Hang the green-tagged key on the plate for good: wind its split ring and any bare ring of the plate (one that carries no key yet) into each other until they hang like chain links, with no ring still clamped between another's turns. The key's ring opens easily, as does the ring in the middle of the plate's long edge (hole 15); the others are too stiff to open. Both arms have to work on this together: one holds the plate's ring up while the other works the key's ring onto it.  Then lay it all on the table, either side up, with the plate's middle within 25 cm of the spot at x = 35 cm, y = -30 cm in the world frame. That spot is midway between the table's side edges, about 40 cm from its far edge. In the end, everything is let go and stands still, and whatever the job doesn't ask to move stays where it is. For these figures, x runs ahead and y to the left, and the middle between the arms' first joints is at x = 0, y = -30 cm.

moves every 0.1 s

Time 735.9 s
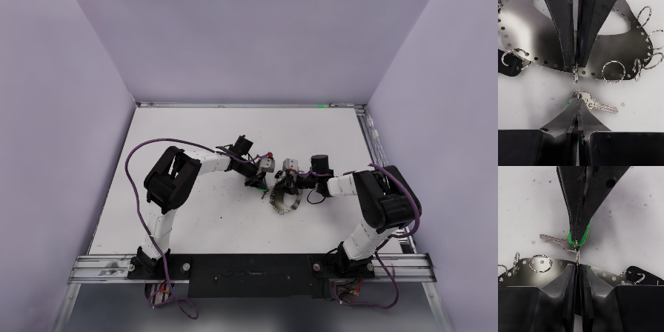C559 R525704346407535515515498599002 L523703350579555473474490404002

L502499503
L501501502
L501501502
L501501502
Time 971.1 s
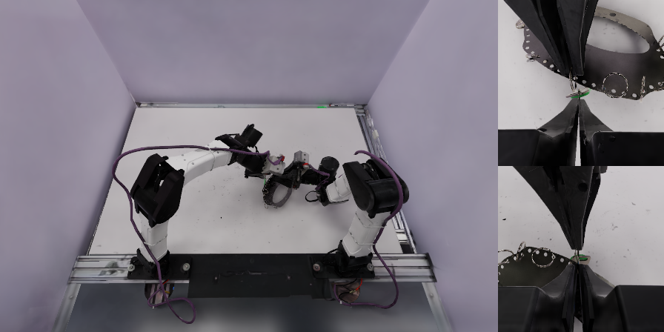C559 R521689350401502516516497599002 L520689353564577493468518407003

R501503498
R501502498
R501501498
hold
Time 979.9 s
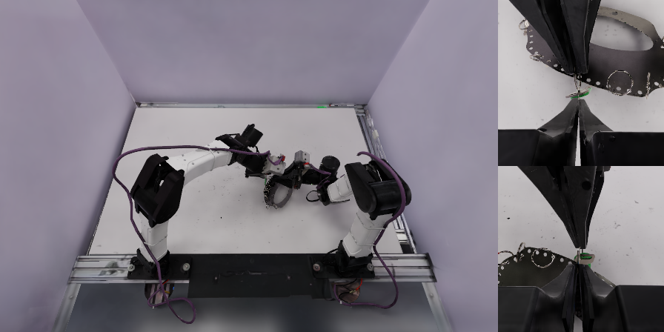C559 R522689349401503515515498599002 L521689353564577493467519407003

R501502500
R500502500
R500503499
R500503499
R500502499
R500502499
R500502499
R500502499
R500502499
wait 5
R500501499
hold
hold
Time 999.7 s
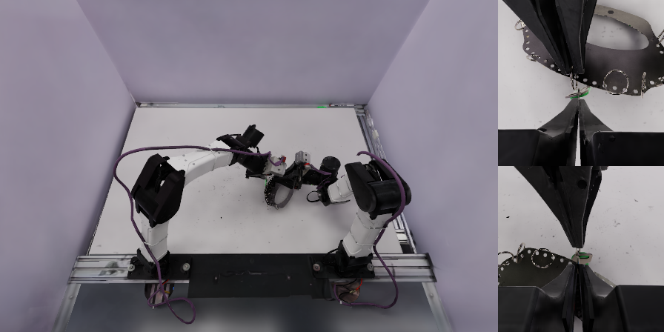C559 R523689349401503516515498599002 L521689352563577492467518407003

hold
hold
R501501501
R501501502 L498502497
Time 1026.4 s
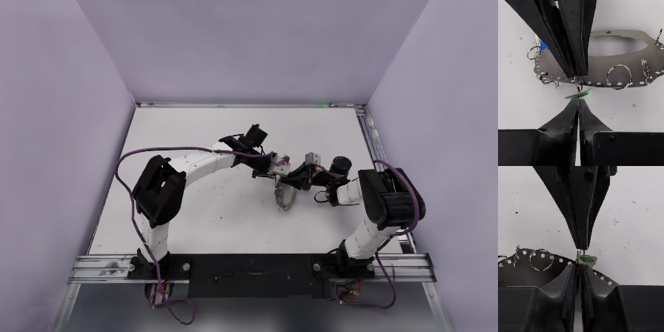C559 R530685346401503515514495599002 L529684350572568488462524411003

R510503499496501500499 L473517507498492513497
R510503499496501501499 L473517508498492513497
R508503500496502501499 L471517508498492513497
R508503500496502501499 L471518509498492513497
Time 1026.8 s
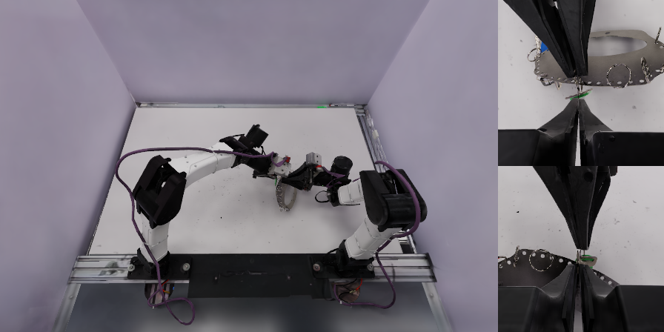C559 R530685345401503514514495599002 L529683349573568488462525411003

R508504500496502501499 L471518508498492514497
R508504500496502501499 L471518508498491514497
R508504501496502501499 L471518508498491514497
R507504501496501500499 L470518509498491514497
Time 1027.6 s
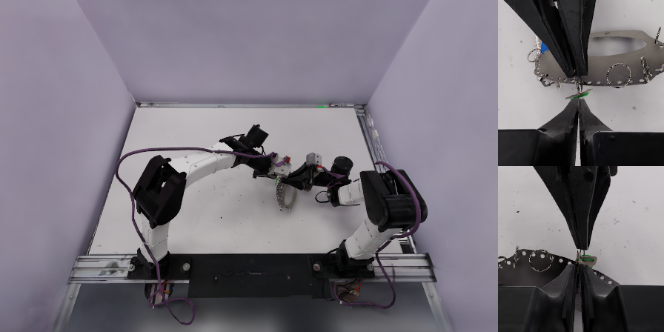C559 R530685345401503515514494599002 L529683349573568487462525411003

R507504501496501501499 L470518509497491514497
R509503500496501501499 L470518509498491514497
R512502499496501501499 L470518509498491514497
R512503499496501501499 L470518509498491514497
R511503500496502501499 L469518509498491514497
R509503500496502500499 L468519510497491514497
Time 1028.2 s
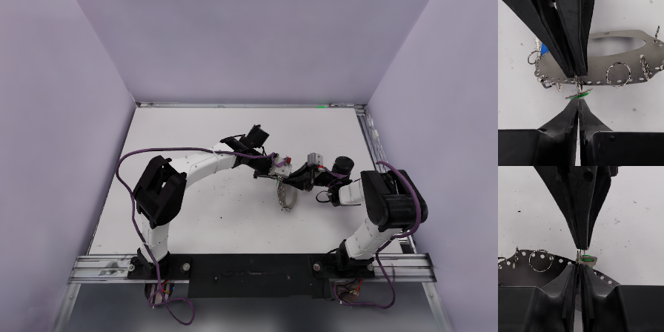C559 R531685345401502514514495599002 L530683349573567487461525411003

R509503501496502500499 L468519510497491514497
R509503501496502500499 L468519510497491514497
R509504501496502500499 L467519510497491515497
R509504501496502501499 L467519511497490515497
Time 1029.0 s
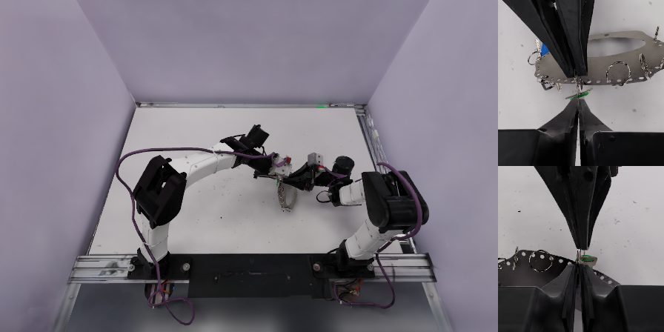C559 R531685345401503514514494599002 L530683349573567487461525411003

R508504501496502500499 L467520510497490515497
R508504501495502501499 L467520511497490515497
R508504501495502501499 L467520511497490515497
R508504501496502501499 L467520511497490515497
R508505502496502501499 L467520511497490515497
R508506502496502501499 L467520511497490515497
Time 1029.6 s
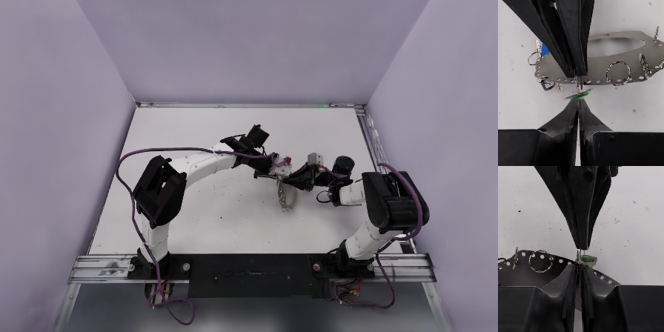C559 R531684345401503514514494599002 L530683349573567487461525411003

R508506502496502501499 L467520511497490515497
R507506502496502501499 L467520510497490515497
R507506502496502500499 L467520510497490515497
R508506502495502500499 L466520511497490515497
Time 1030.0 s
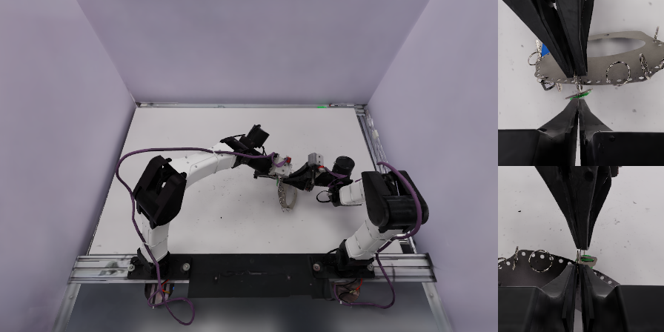C559 R531684345401502514513494599002 L530683349573567487461525411003

R508506502495502500499 L466520511497490515497
R507506502495502500499 L467520510497490515497
R507506502495502500499 L466520510497490515497
R507505502495503500499 L466520510497490515497
R507505502495503500499 L467520511497490515497
R507506502495503500499 L467520511497490515497
R508506502495502500499 L466520511497490515497
R507506502495502500499 L466520511497490515497
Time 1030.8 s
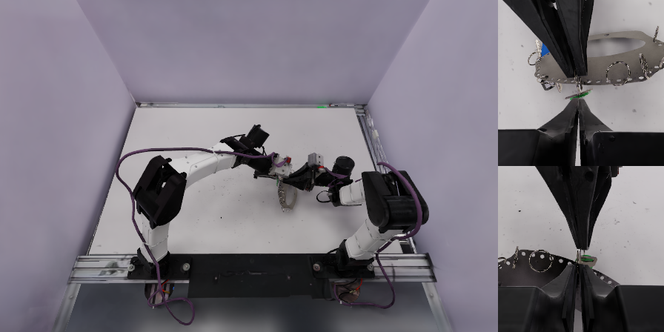C559 R531684345401502514513493599002 L530683349573567487461525411003

R507506502495502500499 L467520511497490515497
R507507502495503501499 L467520511497490515497
R507507503495503501499 L466520511497490515497
R507508502495503500499 L467520510497490515497
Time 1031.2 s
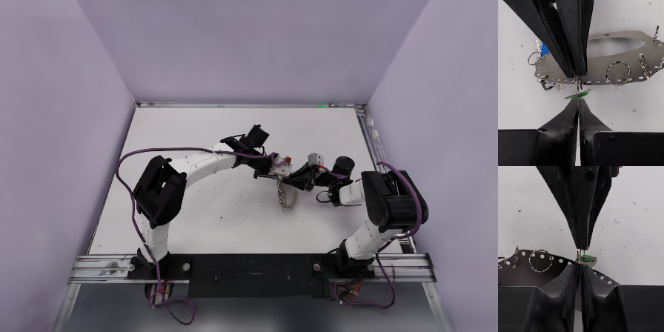C559 R531685345401502513513493599002 L530683349573567487461525411003

R507508502495502500499 L467520511497490515497
R507507502495503500499 L467520511497490515497
R507507502494503500499 L467520510497490515497
R507508502494503500499 L467520511497490515497
R507508502494503500499 L467520511497490515497
R507507502494503500499 L467520511497490515497
R507508502494503500499 L467520510497490515497
R507507502494503500499 L467520511497490515497
R507508502494503500499 L467520510497490515497
R507508502494503500499 L467520511497490515497
R507507502494503500499 L467520510497490515497
R507507502494503500499 L467520511497490515497
R507508503494503500499 L467520511497490515497
R507509503494503500499 L467520511497490515497
R507509503494503500499 L467520511497490515497
R507509503494503500499 L467520510497490515497
R507509503494503500499 L467520510497490515497
R507509503494503500499 L467520511497490515497
R507509503494503500499 L467520511497490515497
R507509503494503500499 L467520511497490515497
R507509503494503500499 L467520511497490515497
R507509503494503500499 L467520511497490515497
R507509503494503500499 L467520511497490515497
R507509503494503500499 L467520511497490515497
R507509503494503500499 L467520511497490515497
R507509503494503500499 L467520511497490515497
R507509503494503500499 L467520511497490515497
R507510503494503500499 L467520511497490515497
R507511503494503500499 L467520511497490515497
R507511503494503500499 L467520511497490515497
R507511503494503500499 L467520511497490515497
R507511503494503500499 L467520511497490515497
R507511503494503500499 L467520511497490515497
R507511503494503500499 L467520511497490515497
R507511503494503500499 L467520511497490515497
R507511503494503500499 L467520511497490515497
R507511503494503500499 L467520511497490515497
R507511503494503500499 L467520511497490515497
R507511503494503500499 L467520511497490515497
R507511503494503500499 L467520511497490515497
R507511503494503500499 L467520511497490515497
R507511503494503500499 L467520511497490515497
R507512503494503500499 L467520511497490515497
R506512503494503500499 L467520511497490515497
R507512503494503500499 L467520511497490515497
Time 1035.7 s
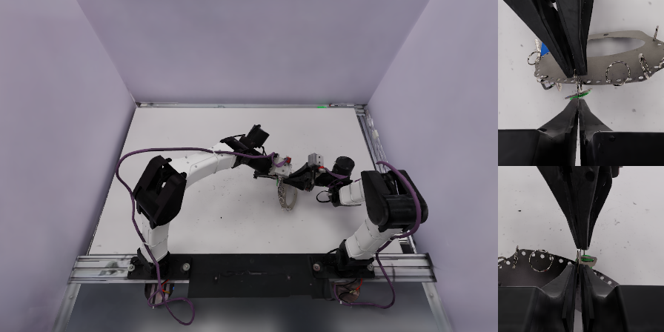C559 R531685345401502513513493599002 L530683349573567487461525411003

R507512503494503500499 L467520511497490515497
R507512503494503500499 L467520511497490515497
R507512503494503500499 L467520511497490515497
R507512503494503500499 L467520511497490515497
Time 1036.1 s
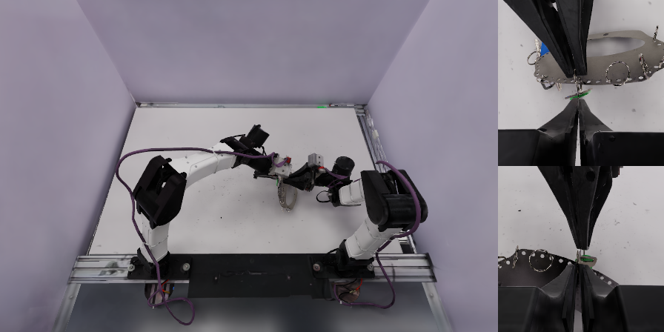C559 R531685345401502513513492599002 L530683349573567487461525411003

R507512503493503500499 L467520511498490515497
R507512503493503500499 L467520511498490515497
R507512503493503500499 L467520511498490515497
R507512503493503500499 L467520511498490515497
R507512503493503500499 L467520511497490515497
R507512503493503500499 L467520511498490515497
R507512503493503500499 L467520511498490515497
R507512503493503500499 L467520511498490515497
R504511504493503500499 L467520511497490515497
R501510504493503500499 L467520511498490515497
R500510504493503500499 L467520511498490515497
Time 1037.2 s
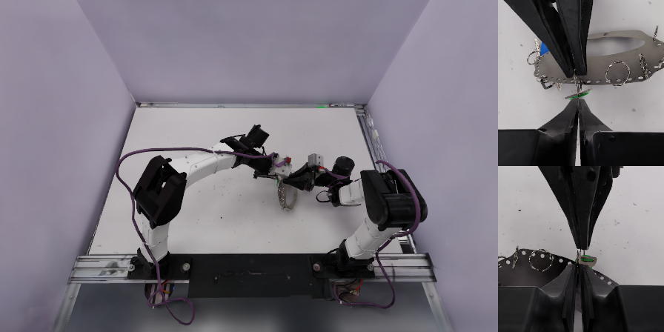C559 R531685345401502513512492599002 L530683349573567487461525411003

R497509504493503500499 L467520511498490515497
R495508504493503500499 L467519511498491514497
R494507505494503500499 L468519511498491514497
R496506504495503500499 L470518511498491513497
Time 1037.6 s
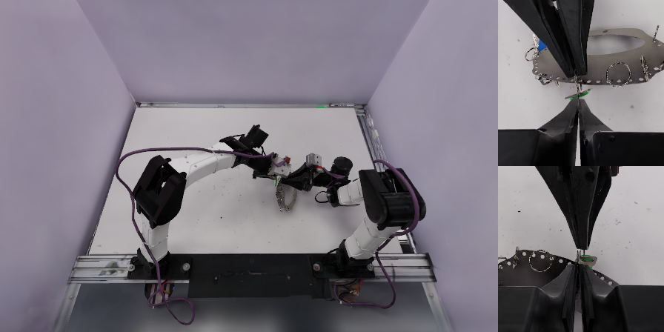C559 R530685345401502514513494599002 L529684349572568487462523411003

R498505504495502500499 L472517510498491513497
R499505503496502500499 L473516510499492512497
R499505503496502500499 L473517510499492512497
R499505503496502500499 L473516510499492512497
R499505503496502500499 L473517510499492512497
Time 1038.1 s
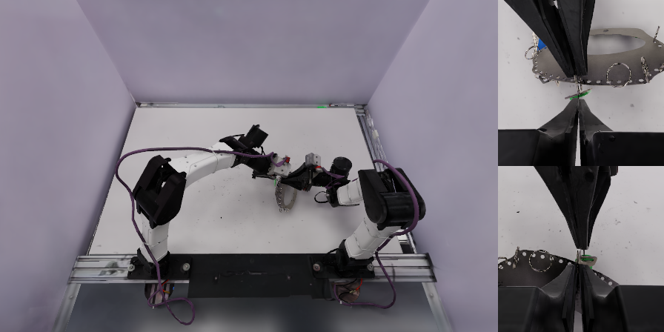C559 R530685345401502514514495599002 L529684349572569487462523411003

R500505503496501500499 L473516510498492512497
R500505503496501500499 L473516509498492512497
R500504503496501500499 L473516509498492512497
R500505503496501500499 L473517509498492512497
R500505503496501500499 L473516509498492512497
R500505503496501500499 L473516509499492512497
R500505503496501500499 L473516509499492512497
R497504503496501500499 L473516509498492512497
R494503504496501500499 L473516509498492512497
R492502504496501500499 L473516509499492512497
R490502504496501501499 L474516509499492512497
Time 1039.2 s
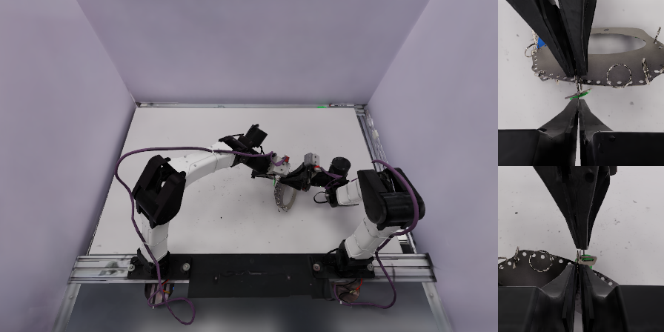C559 R529686346401503515515495599002 L528684349571569487462523410003

R493501504497501501499 L476515509499493512497
R494501504 L478515508499493511497
R496500504 L479514508500494510497
R497499504 L480513508500494510497
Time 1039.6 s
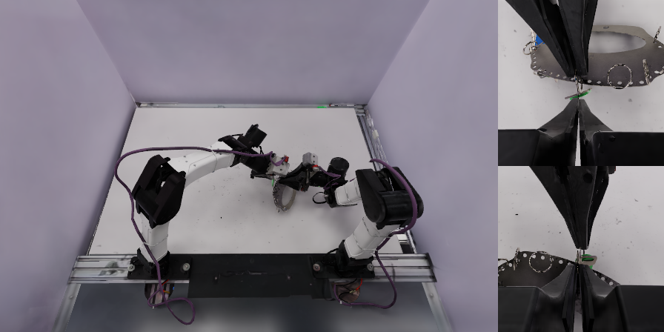C559 R528686346401503516515497599002 L527685349570570487463521410003

R497499504 L480513508500494510497
R497500503 L480513508500494510497
R497499504 L480513508500494510497
R497499503 L480513508500494510497
R497500504 L480513508500494510497
R497499504 L480513508500494510497
R497500504 L480513508500494510497
R497499503 L480513508500494510497
R497500504 L480513508500494510497
R496497504 L480513508500494510497
R495495504 L480513508500494510497
R495495504 L480513508500494510497
R496495504 L480513508500494510497
R496495503 L481513508500494510497
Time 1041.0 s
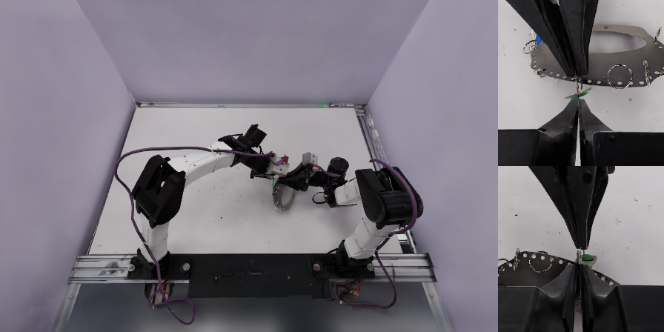C559 R527686346401503516516498599002 L527685350570570488463521410003

R496495503 L481513508500494510497
R496495503 L481513508500494510497
R496495503 L481513508500494509497
R496495503 L481513508500494509497
R496495503 L481513508500494509497
R496495503 L481513508500494509497
R497495503 L481513507500494509497
R497495503 L481513507500494509497
R496495503 L481513508500494509497
R496495503 L481513508500494509497
R496492503 L481513508500494509497
R495490503 L481513508500494509497
R495490504 L481513507500494509497
R495490503 L481513507500494509497
R495491503 L481513507500494509497
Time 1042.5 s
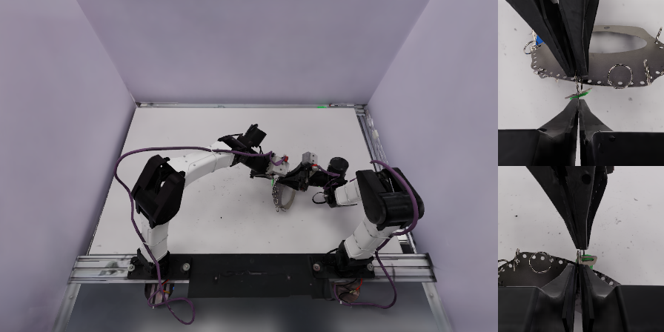C559 R527686346401504517517499599002 L527685350570570488463521410003

R495491503 L481513508500494510497
R495492504 L482514508500494510497
R496491504 L482513508500494509497
R496491504 L482513508500494509497
R496491504 L482513508500494509497
R496491504 L482513508500494509497
R496491504 L482513508500494509497
R496491504 L482513508500494509497
R496491504 L482513508500494509497
R496491504 L482513508500494509497
R495489504 L482513508500494509497
R494486504 L482513508500494509497
R494487504 L482513508500494509497
R494487504 L482513508500494509497
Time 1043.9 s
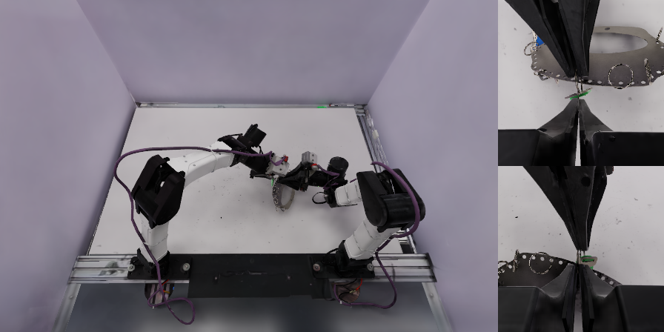C559 R527685346402504517517500599002 L526685350570570488463521410003

R495488504 L482513508500494509497
R495489504 L482514508500494509497
R495489504 L482514508500494509497
R495489504 L482514508500494509497
R495489504 L482514508500494509497
R495489504 L482514508500494509497
R495489504 L482514508500494509497
R495489504 L482514508500494509497
R495489504 L482514508500494509497
R495489504 L482514507500494509497
R495489504 L482514507500494509497
R495488505 L482514507500494509497
R496487506 L482514508500494509497
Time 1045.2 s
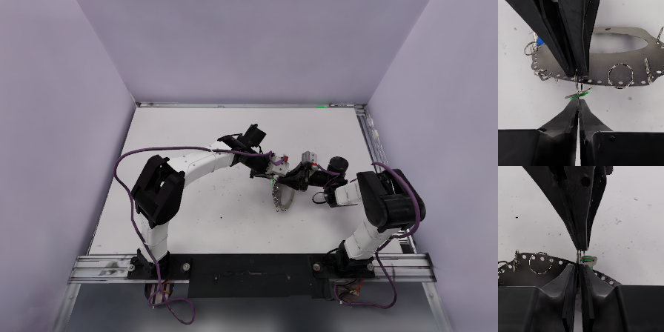C559 R527685346402504517517500599002 L526685350570570488463521410003

R496487506 L482514507500494509497
R496487506 L483514507500494509497
R496487506503499501499 L483514507500494509497
R496487506503499501499 L482514507500494509497
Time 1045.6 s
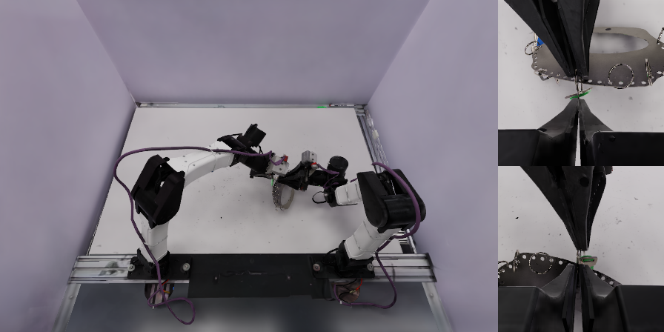C559 R527685346402504517517501599002 L526684350570570488463521410003

R496487505503499501499 L483514507500494509497
R496488505503499501499 L483514507500494509497
R496488505504499501499 L483515507500494510497
R496488505504498501499 L482515507500495510497
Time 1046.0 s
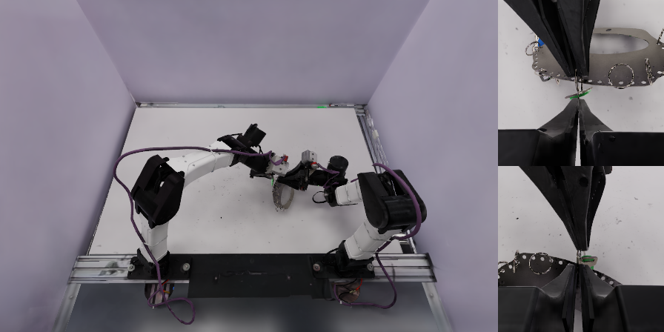C559 R527685346402504517517501598002 L526684350570570488463522410003

R496488505504498501499 L482515507500494510497
R496488505504498501499 L482515507500494510497
R496488505504498501499 L482515507499494510497
R496488505504498501499 L482515507500494510497
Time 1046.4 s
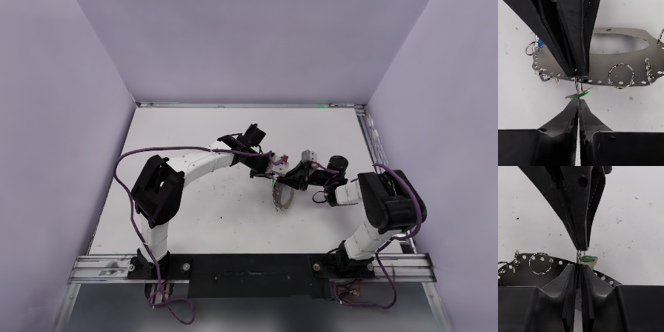C559 R527685346402505517517502598002 L526684350570570488463522410003

R496488505504498501499 L483515507500494510497
R496488505505498501499 L483515507500495510497
R496488505505498501499 L483515507500495509497
R496487505505498501499 L483515507499494509497
R496486506505498501499 L482515506499494510497
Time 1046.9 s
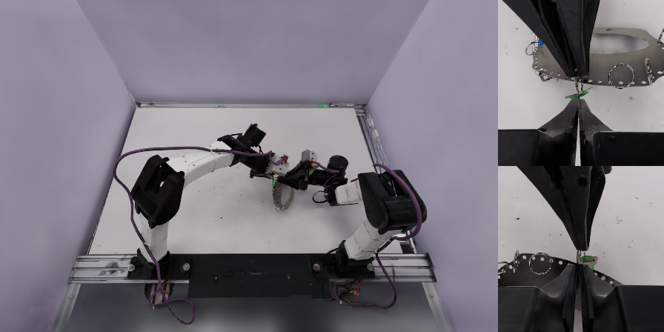C559 R527685346402505517517503598002 L526684350570570488463522410003

R496486506505498501499 L483515507499494510497
R496486506505498501499 L483515507500495509497
R496486506505498501499 L483515507500495509497
R496486506506499501499 L483515507500494510497
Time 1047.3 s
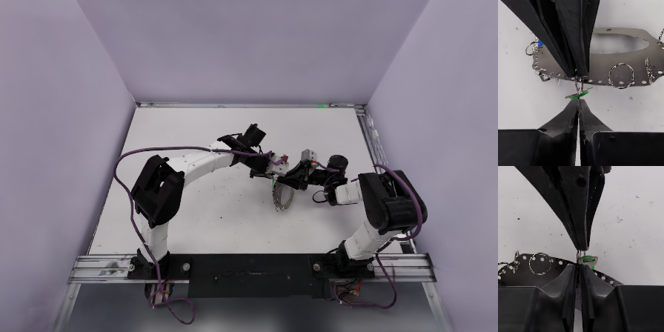C559 R527685346402505517517504598002 L526684350570570488463522410003

R496486506506499502499 L483515506499494510497
R496486505506498502499 L482515507499494510497
R496486506506498502499 L483515506500495510497
R496486506507498501499 L483515507500495510497
R496486506507498501499 L483515506499495510497
R496486506507498501499 L483515506499494510497
R496486506506499502499 L483515507499494510497
R496486505506498502499 L483515506499494510497
R496486506507498501499 L483515506500495510497
R498485505507498501499 L482515507500495510497
R501485505507498501499 L482515507500494510497
R501485505506498501499 L483515506499494510497
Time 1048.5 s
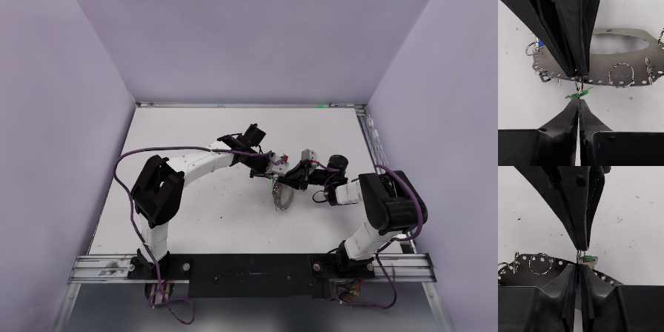C559 R527684346402505517517504598002 L526684350570570488463522410003

R500485505506498502499 L483515507499494510497
R500486505506498502499 L482516507499494510497
R500486505506498502499 L482516507499494510497
R500486505506498502499 L482516507499495510497
R500486505506498502499 L482516507499494510497
R500486505506498502499 L483516507499494510497
R500486505506498502499 L482516507499494510497
R500486505506498502499 L482516507499494510497
R500486505506498502499 L482516507499494510497
R500486505506498502499 L483516507499494510497
R500486505506498502499 L482516507499494510497
R500486505506498502499 L483516507499495510497
R500489504505499501499 L485514506499495508497
R500491503504499501499 L488511505499496507497
R499493503503499501499 L490509504499497505497
R499495502 L492507504500498504497
R499495502 L493506503500498504497
R499497501502500500499 L495504502500499502497
R499499501501500500499 L497502502500500501497
R499500500 L498501502
L498502502
L498501502
L498502502
L498502502
L498501502
L498501502
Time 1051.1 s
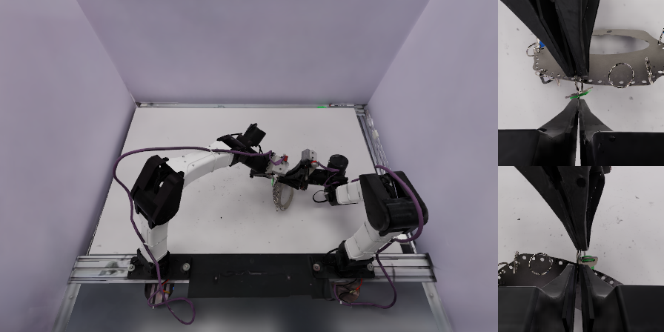C559 R527684346402505517517503598002 L526684350571570488463522410003

L498501502
L498501502
L498501502
L498501502
L498501502
L498501502
L498501501
R497500501 L498501502
R496500502 L498502502
R496500502 L498501502
R497499501 L498501502
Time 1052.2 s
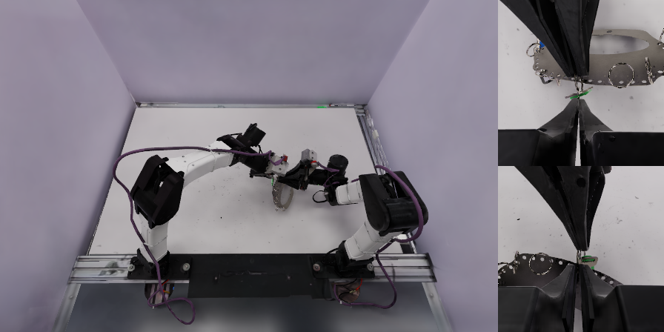C559 R527684346402505517517503598002 L526684350570570488463522410003

R497499501 L498501501
R497499501 L499501501
R497500501 L499501501
R498500501 L499501501
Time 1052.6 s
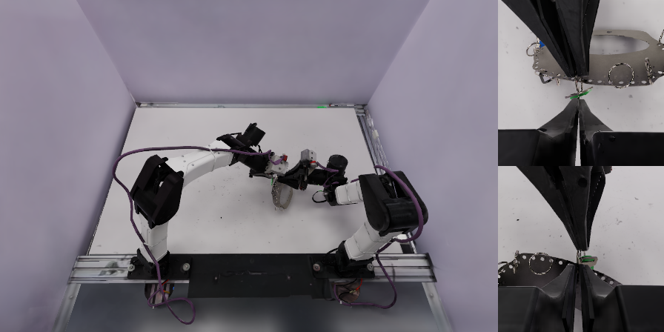C559 R526684346402505517518502598002 L526684350570570488463522410003

L500502501
L501502501
L501502501
hold
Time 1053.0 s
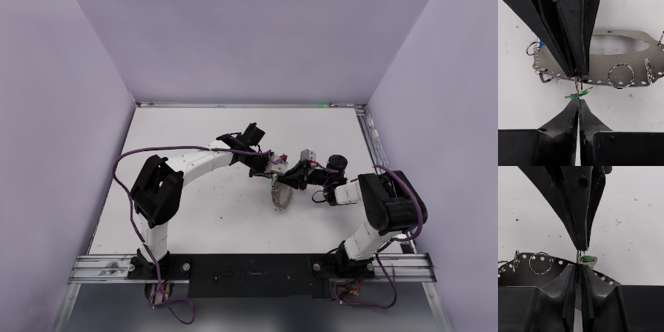C559 R526684346402505517517502598002 L526684350570570488463522410003

hold
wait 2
R499500501
R498500502
R498499502
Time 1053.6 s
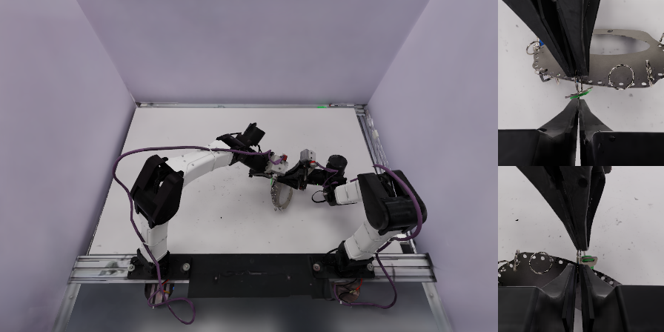C559 R526684346402505517518503598002 L525684350570571488463521410003

R498499501
R499498501
R499498501
R499498500
R499498500
R499498500
R499498500
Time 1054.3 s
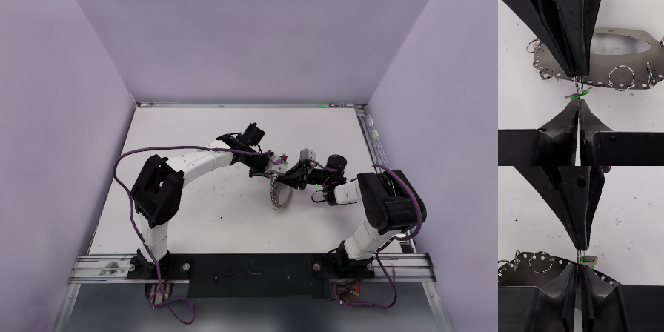C559 R526685347402505518518503598002 L525684351570571489463522409003

R499498500
hold
hold
R499498500 L501500499
L501499499
R499498499
R499499498
R499499498
R500499498
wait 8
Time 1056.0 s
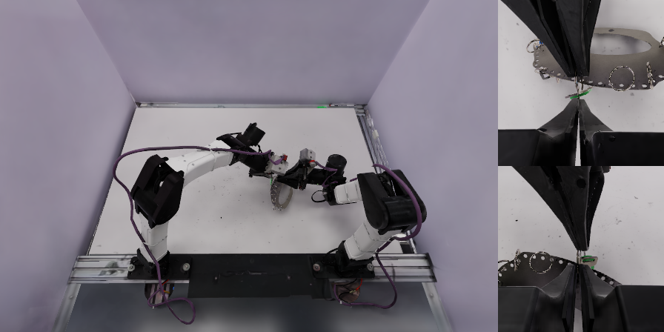C559 R526685347402505518518503598002 L525684351569571489464522409003

hold
hold
R500502499 L503498498
R500506498496500500499 L509494497501502495497
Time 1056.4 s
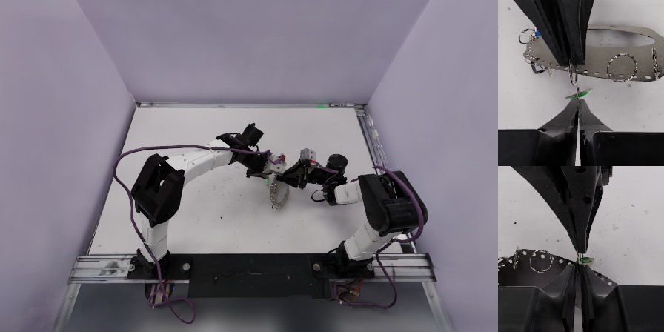C559 R525682347402504517517499598002 L522687351566574489465518408003

R500508497495500499499 L511492498502503495497
R500507498495500499499 L511491498502503495497
R500507498496500499499 L511490499502502494497
R501506499496500499499 L509490500502502495497
